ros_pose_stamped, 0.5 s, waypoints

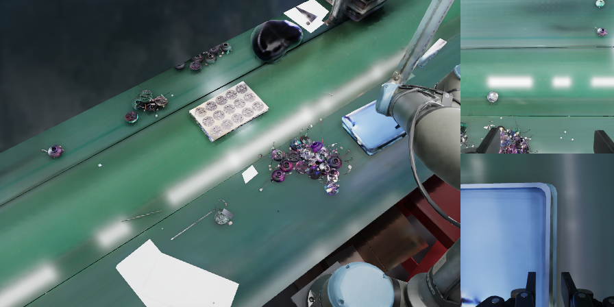R 256 -816 80, 17 -1 -98, -98 8 -17, 28. L 380 376 443, 50 0 -87, -2 -100 -1, 88. Camera 35 -21 1023, 41 -29 -86, -57 -82 0
right_pose: {position: {x: 0.2558, y: -0.8159, z: 0.0796}, orientation: {x: -0.674, y: 0.734, z: -0.064, w: 0.060}}
right_gripper: {position: 0.0275}
left_pose: {position: {x: 0.3799, y: 0.3758, z: 0.4432}, orientation: {x: -0.966, y: 0.009, z: -0.258, w: 0.000}}
left_gripper: {position: 0.0875}

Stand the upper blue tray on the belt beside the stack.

right_pose: {position: {x: 0.2586, y: -0.8154, z: 0.0636}, orientation: {x: -0.672, y: 0.739, z: -0.038, w: 0.037}}
right_gripper: {position: 0.0279}
left_gripper: {position: 0.0876}
